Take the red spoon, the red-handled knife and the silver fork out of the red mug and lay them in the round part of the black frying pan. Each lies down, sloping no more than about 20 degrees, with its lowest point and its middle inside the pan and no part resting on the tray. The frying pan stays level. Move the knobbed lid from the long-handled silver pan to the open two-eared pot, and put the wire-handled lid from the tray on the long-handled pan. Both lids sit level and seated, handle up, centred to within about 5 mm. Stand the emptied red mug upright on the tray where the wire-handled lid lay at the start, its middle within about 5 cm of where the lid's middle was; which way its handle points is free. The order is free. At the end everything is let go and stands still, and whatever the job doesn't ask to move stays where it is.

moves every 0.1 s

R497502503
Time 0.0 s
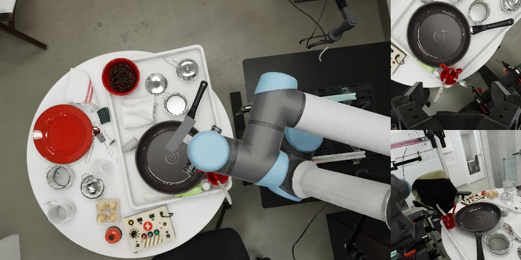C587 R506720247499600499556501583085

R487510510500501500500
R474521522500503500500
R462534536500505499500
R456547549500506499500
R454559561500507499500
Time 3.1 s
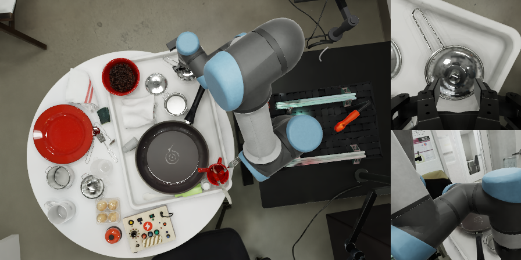C587 R496824332500600499584500554040

R497512501501500500492
R498511501
R498510501
R498507500
R498506501
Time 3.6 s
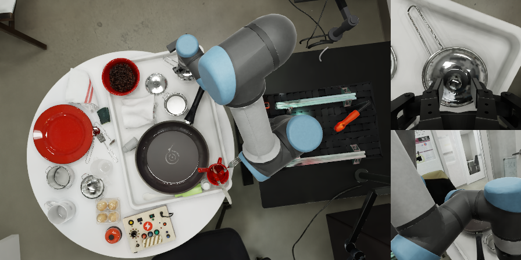C587 R496829332501600500584500554036

R498503501500500501464
R498501501500500501464
R499499501500500500465
R499498501501500500480
R499498501501500500485
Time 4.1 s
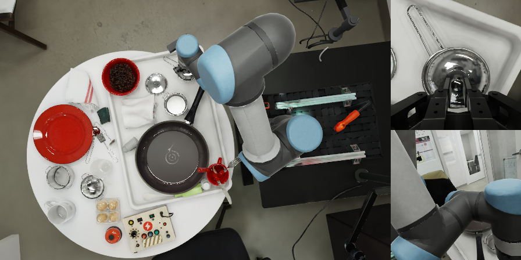C587 R496829332500600499584500554015

R499497501501500500485
R499492501500500500485
R498487501
R498484501
R499484501
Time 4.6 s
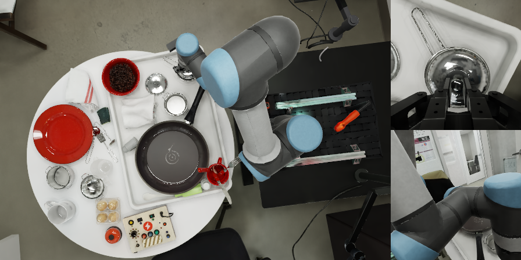C587 R496826332500600499584500554015

R499484501
R499483501
R499489501
R499494501
hold
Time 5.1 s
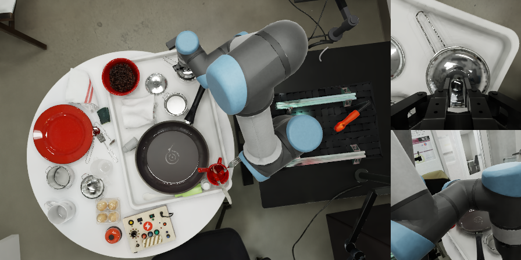C587 R496821332500600499584500554015

R499498500
R499498500
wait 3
R493494477500494500490
R484483426500480500490
R482474381500467500490
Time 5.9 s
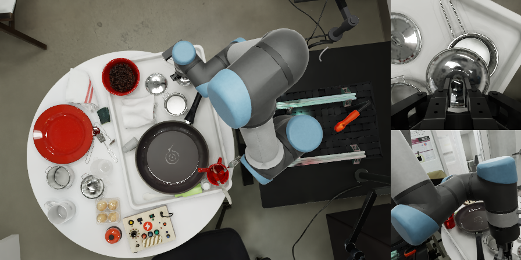C587 R492817317500600500576500565015

R491476389500469500490
R499487441500483500490
R501497484500496500490
hold
hold
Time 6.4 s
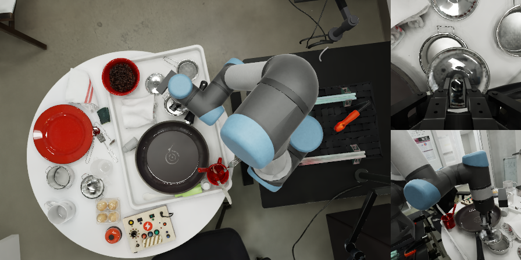C587 R490813296500600500561500579015

hold
hold
R497505499
R494509498
R492512498
R492512498
